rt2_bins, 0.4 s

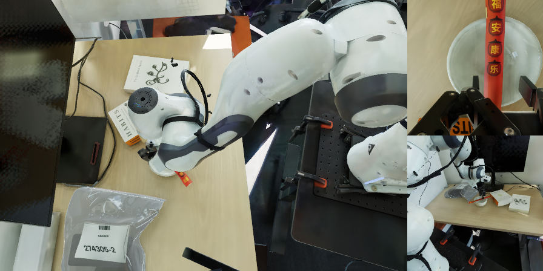R 659 128 86, 1 2 -100, 60 80 2, 55. Camera 451 376 950, 10 -37 -93, -97 -25 0

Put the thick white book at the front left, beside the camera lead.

0 100 106 165 129 127 128 0
